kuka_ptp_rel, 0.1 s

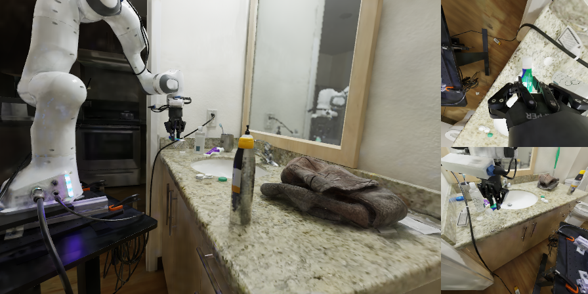R joints 6 8 -2 -128 0 138 91, 546 45 95, 3 0 -100, 100 4 3, 34. Camera -241 -822 242, 80 58 -15, 59 -80 5

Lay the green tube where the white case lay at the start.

PTP_REL {A1 0.49, A2 0.98, A3 0.13, A4 0.53, A5 0.02, A6 0.48, A7 1.19}
GRIP(4.7)
